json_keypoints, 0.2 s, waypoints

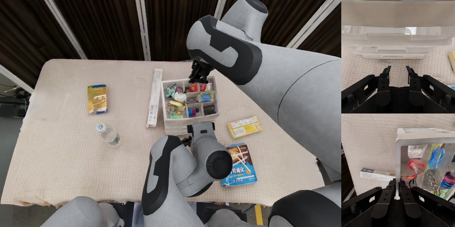R 541 -85 239, -4 34 -94, -99 -16 -2, 5. L 340 -114 98, 42 6 -90, 17 -98 2, 31. Camera 146 -14 849, 37 1 -93, 5 -100 1
{"right": {"points": [545.7, -125.9, 351.4, 553.0, -83.0, 238.9, 528.4, -87.1, 238.5]}, "left": {"points": [288.9, -121.1, 206.4, 344.3, -139.0, 98.4, 335.5, -88.8, 97.6]}}

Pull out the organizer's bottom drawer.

{"right": {"points": [542.6, -124.4, 342.0, 545.4, -82.2, 229.2, 525.7, -85.5, 229.3]}, "left": {"points": [292.8, -121.4, 205.9, 351.0, -137.0, 99.1, 342.2, -86.8, 99.1]}}
